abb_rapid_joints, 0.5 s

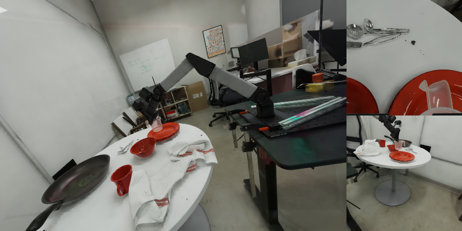R joints -10 137 113 -17 9 1, 602 -137 144, 71 -29 -64, -30 -95 10, 6. Camera 280 567 391, 22 -93 -30, -94 -12 -30
MoveAbsJ [-10.4,137.0,113.4,-16.9,9.1,0.5], vmax, fine, tool0;
g_MoveTo 5.8;

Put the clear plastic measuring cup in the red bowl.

MoveAbsJ [-6.0,134.8,111.4,-16.3,-1.5,-7.9], vmax, fine, tool0;
g_MoveTo 0.0;
